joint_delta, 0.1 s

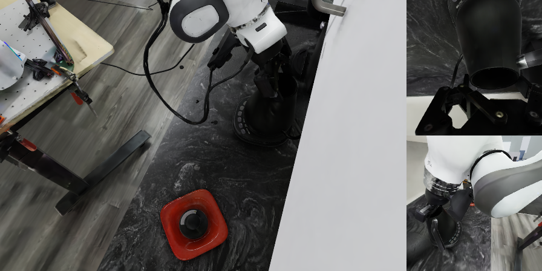R joints 37 46 -7 -83 -15 164 31, 730 443 190, 55 18 -82, -29 96 2, 80. Camera 844 22 714, -30 33 -90, 75 66 -1

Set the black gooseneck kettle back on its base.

R513529484534498491511460
